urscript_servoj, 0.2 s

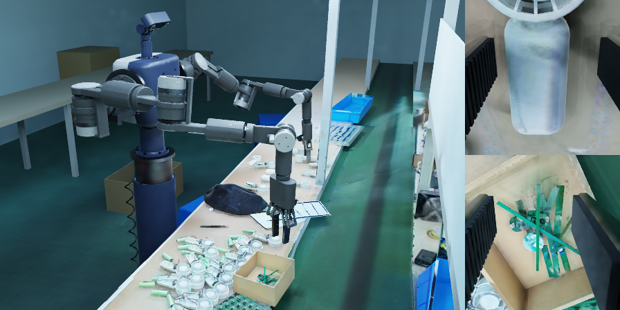R joints 0 74 -9 -30 99 86 -41, 653 -381 149, 0 1 -100, 82 -58 -1, 40. L joints -122 -40 129 -80 -55 82 142, 528 668 25, 6 3 -100, -39 92 0, 52. Camera 948 -1613 872, -32 88 -34, 94 34 0
servoj([0.0078, 1.2859, -0.1611, -0.5241, 1.7220, 1.5019, -0.7209]) # right
rq_move(119) # right
servoj([-2.1371, -0.6909, 2.2436, -1.4009, -0.9636, 1.4379, 2.4752]) # left
rq_move(77) # left

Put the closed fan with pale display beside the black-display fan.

servoj([0.0080, 1.2881, -0.1593, -0.5250, 1.7234, 1.5014, -0.7189]) # right
rq_move(113) # right
rq_move(70) # left
